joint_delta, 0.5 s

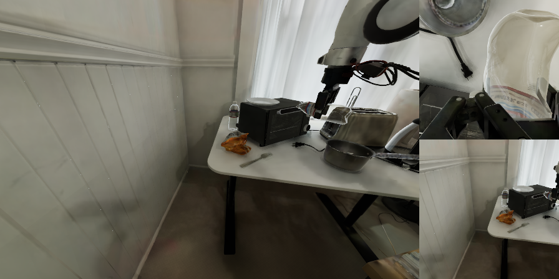R joints 11 -8 9 -144 -7 139 -1, 438 146 218, 6 -6 -100, -45 89 -8, 58. Camera 16 665 372, 87 -16 -46, -18 -98 0

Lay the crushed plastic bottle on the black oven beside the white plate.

R459672463826507337443460
